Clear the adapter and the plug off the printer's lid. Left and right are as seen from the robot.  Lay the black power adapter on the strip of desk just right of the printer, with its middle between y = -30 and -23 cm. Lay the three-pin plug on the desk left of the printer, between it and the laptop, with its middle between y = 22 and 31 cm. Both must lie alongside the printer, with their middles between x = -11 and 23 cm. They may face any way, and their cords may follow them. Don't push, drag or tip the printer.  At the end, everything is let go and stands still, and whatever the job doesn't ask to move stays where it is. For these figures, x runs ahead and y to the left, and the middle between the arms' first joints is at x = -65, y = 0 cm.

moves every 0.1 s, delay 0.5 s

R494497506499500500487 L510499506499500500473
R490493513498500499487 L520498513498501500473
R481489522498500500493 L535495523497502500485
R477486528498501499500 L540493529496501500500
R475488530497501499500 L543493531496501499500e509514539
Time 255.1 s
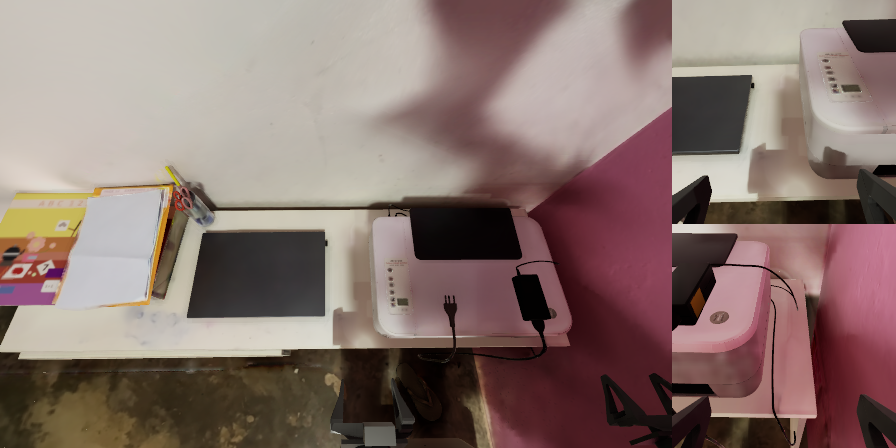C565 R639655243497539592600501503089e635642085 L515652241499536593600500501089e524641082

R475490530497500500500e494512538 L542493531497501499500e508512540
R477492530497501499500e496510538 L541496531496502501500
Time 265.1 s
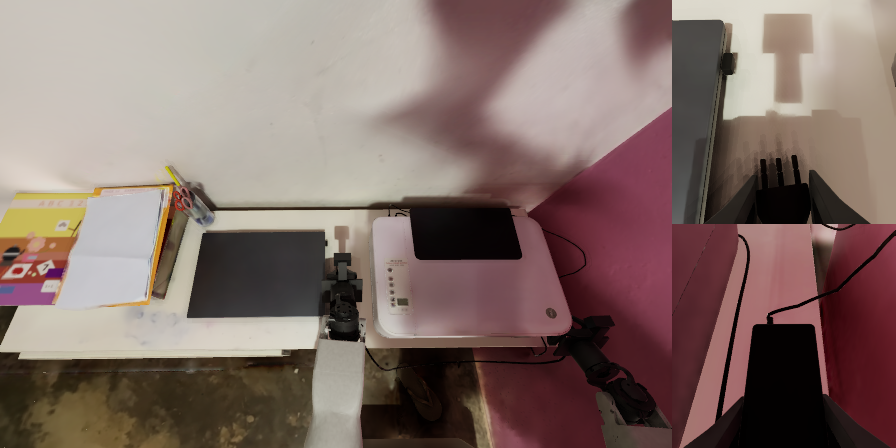C565 R643697278497552585600501503044e633651125 L503699306499570572600500502031e499643160

hold
hold
hold
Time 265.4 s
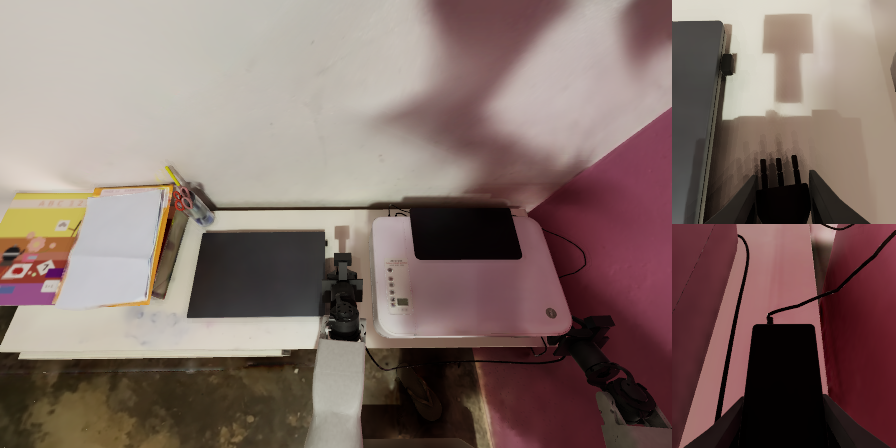C565 R644697278497552585600501503044e634651125 L504699306499570572600500502031e499643160

R500500500500500500515 L500501499500500500520
R500500500500500500515 L500500500500500500520
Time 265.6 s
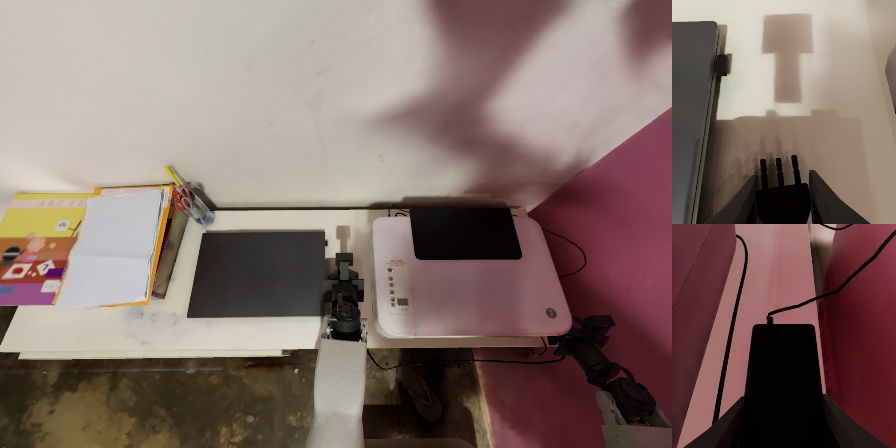C565 R644698278497552585600501503044e634651125 L504699306499570572600500501031e499643160

R500500500500500500514 L500500500500500500518
hold
R500502498
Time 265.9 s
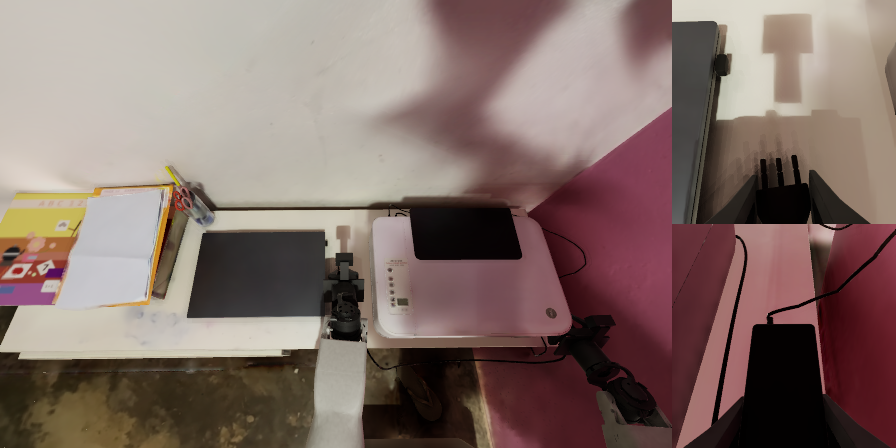C565 R644697278497552585600501503044e634651125 L504699306499570572600500501031e499643160

R500501499
hold
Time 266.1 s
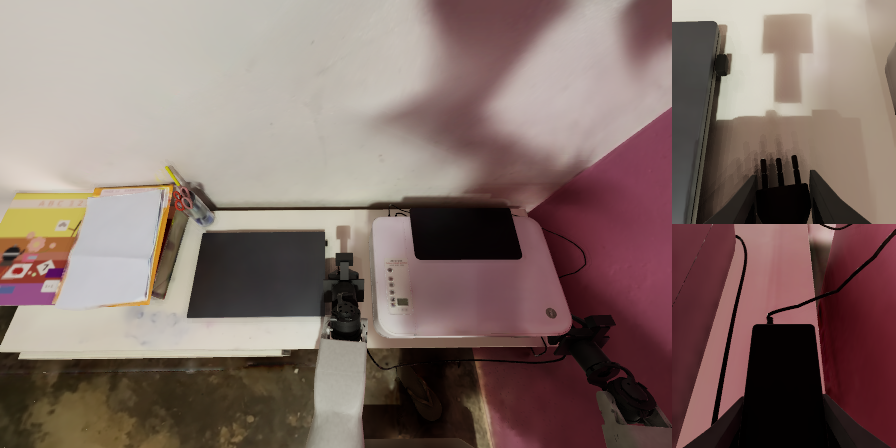C565 R644697279497552586600501502055e634651125 L504699306499569572600500501046e499643160

R500493495 L500493496
R500486491 L500486492
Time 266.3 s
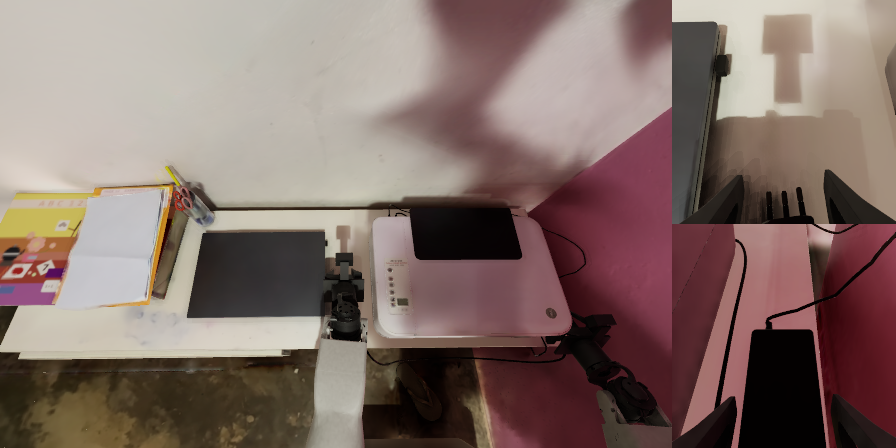C565 R644697279497552586600501502058e634651125 L504699306499569572600500501049e499643160

R500475482 L500475482
R501471473 L495468474
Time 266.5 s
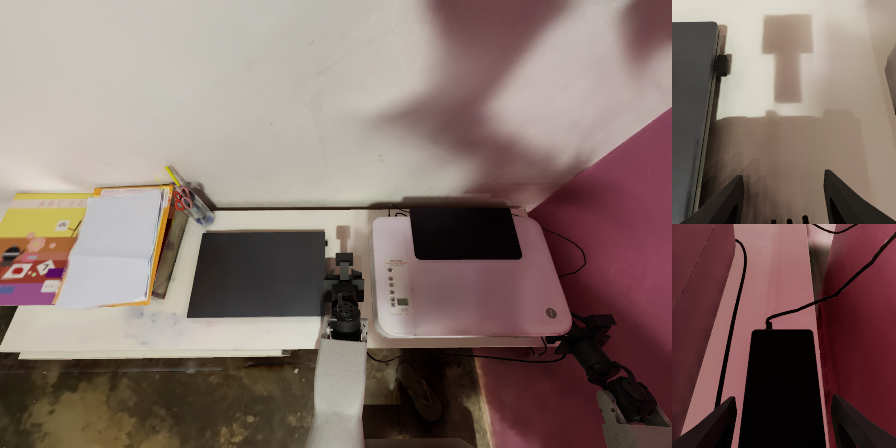C565 R644697279497552586600501502058e634651125 L504699306499569572600500501049e499643160

R501469463 L494468464
R501472458 L496472459
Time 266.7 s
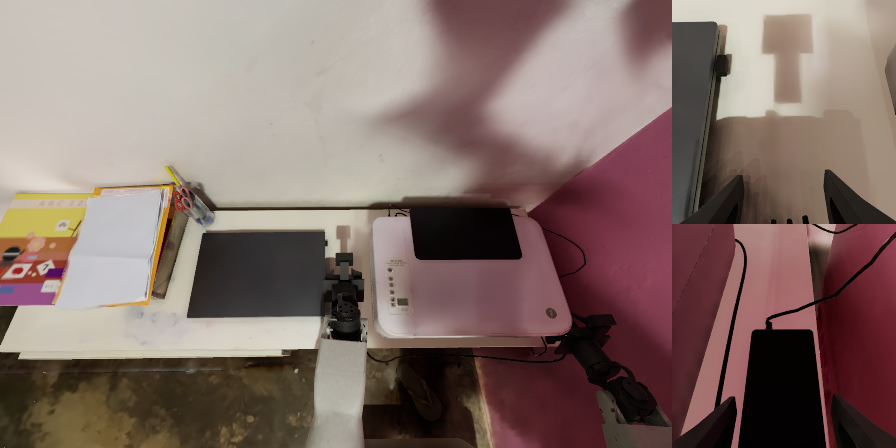C565 R644696279497552586600501503058e634651125 L505699306500569572600500501049e499643159

R501480463 L498481463
R500487471 L499487471e485500475
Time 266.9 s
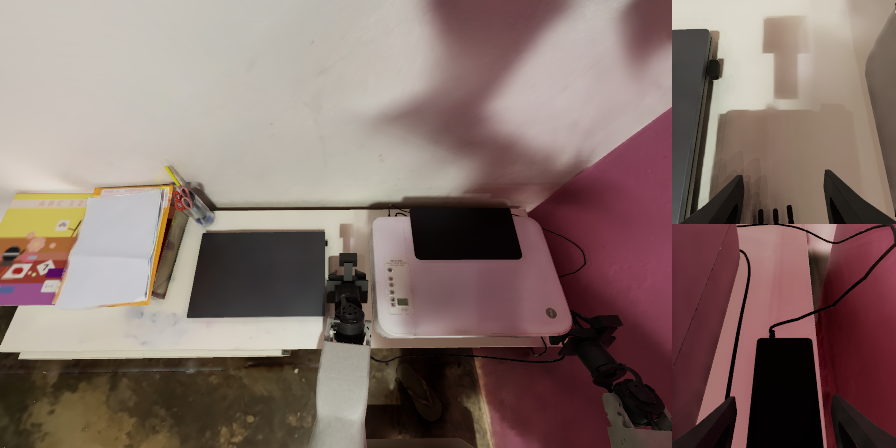C565 R644690276497551586600501503058e634651121 L507694303500569572600499500049e498644156

R499495485 L497495485e487498488
R499498495e504499495 L494497495
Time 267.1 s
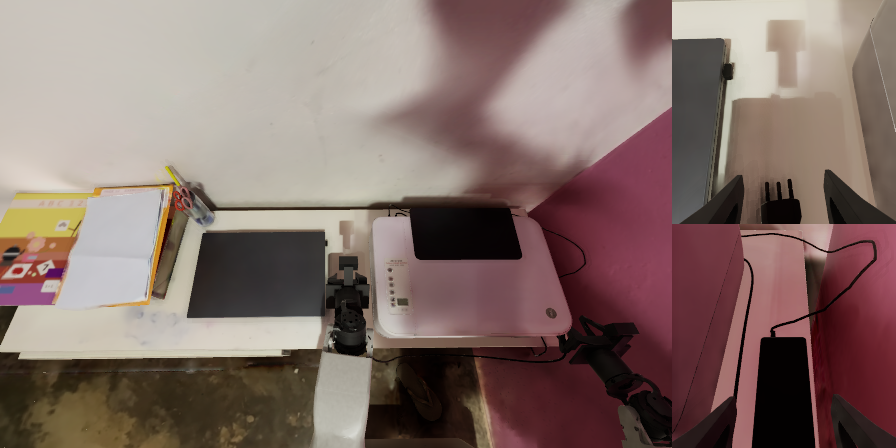C565 R644683270498551586600501502058e634650115 L506686297500569573600500501049e496645150

Re505500500 L496498500
hold
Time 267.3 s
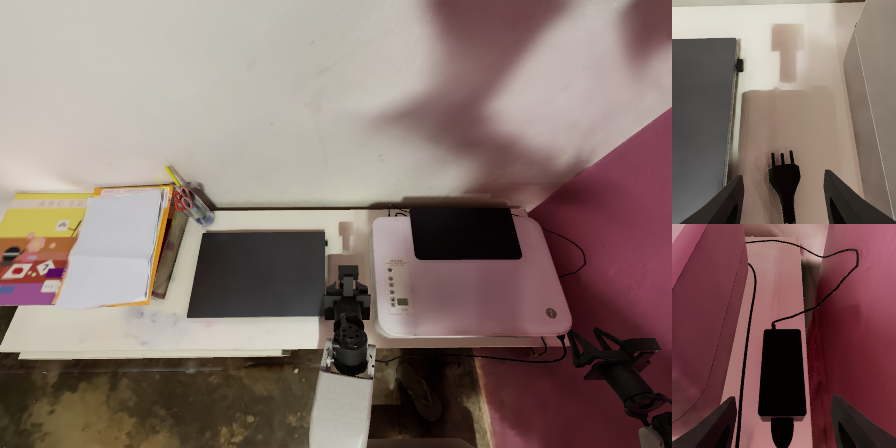C565 R645678262498551586600500502058e634649108 L507681290500569573600500500049e495646143

hold
hold
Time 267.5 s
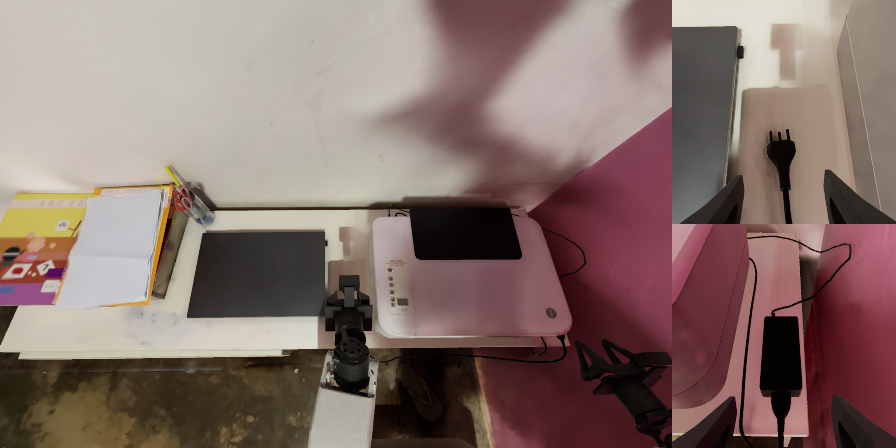C565 R645677258498552586600500502058e635648104 L506680286500569572600499501049e493646140

hold
hold
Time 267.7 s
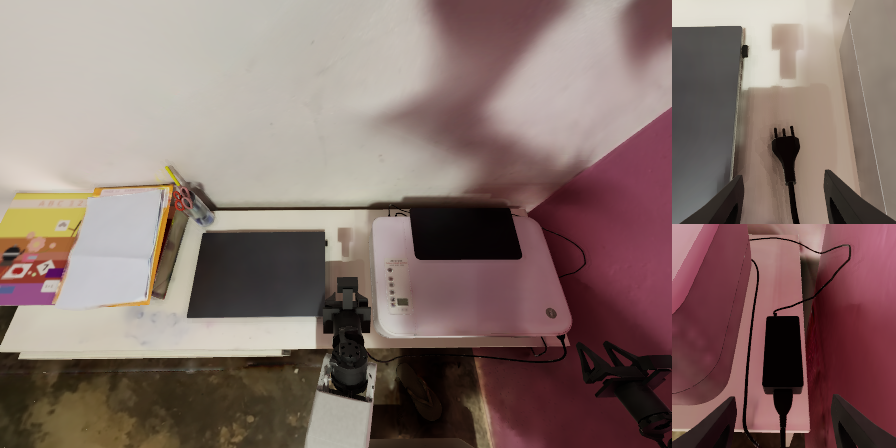C565 R645677259498551586600501502058e635648104 L506680286500569572600499501049e492646139

hold
hold
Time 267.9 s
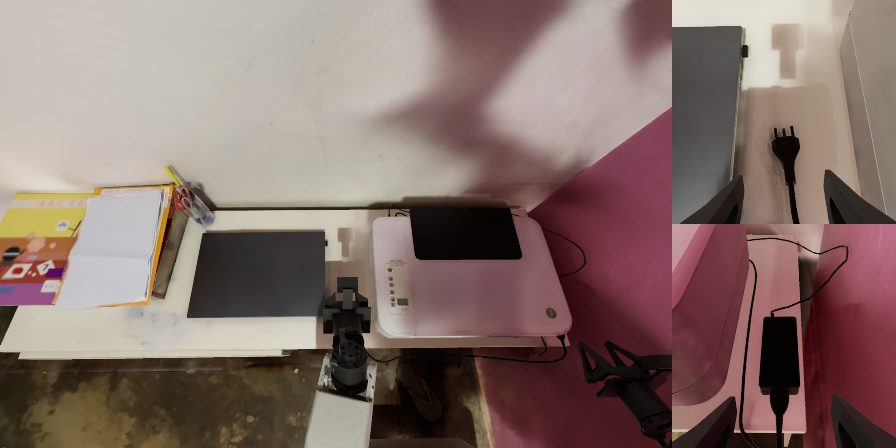C565 R646677259498551586600501502058e636648104 L506680286500569572600499501049e492646139

hold
hold
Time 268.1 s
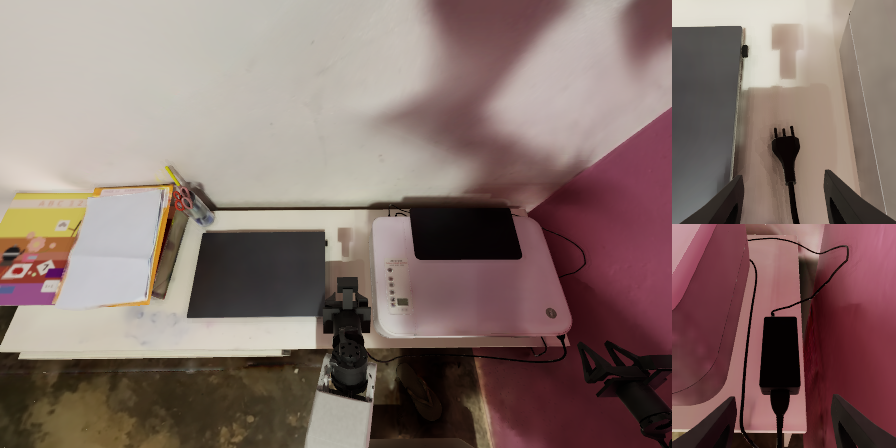C565 R645677259498551586600501502058e636648104 L506680286500569572600499501049e492646139

hold
hold
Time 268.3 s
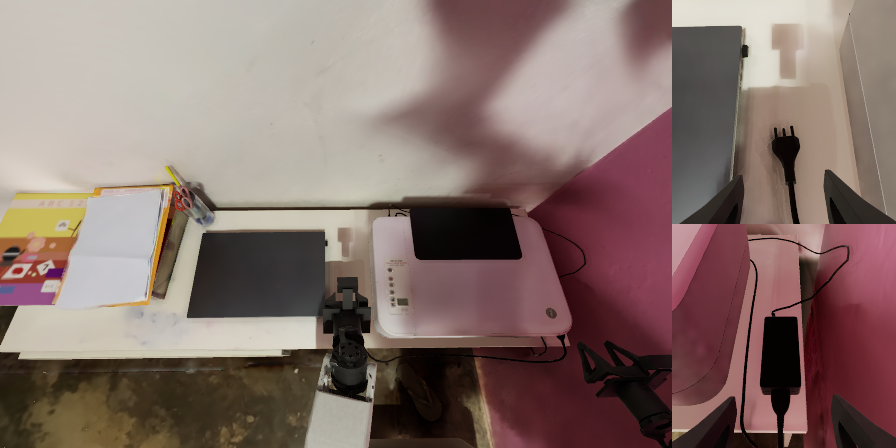C565 R645677259498551586600501502058e636648104 L506680286500569572600499501049e492646139

hold
hold
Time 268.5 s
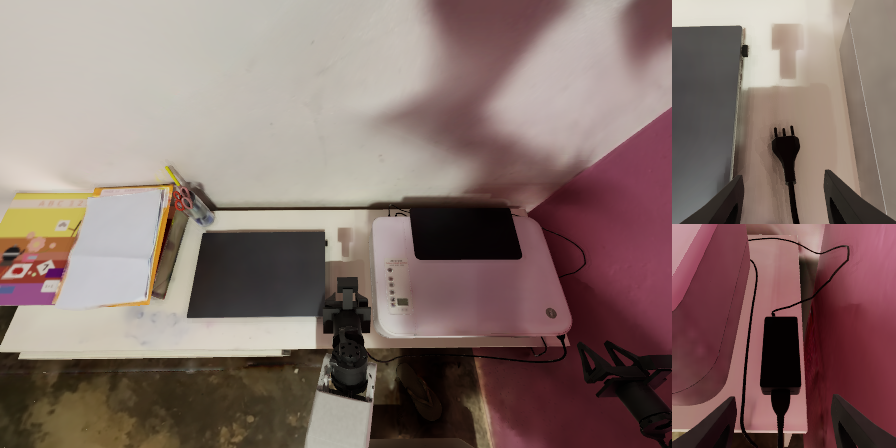C565 R645677259498551586600501502058e636648104 L506680286500569572600499501049e492646139

hold
hold
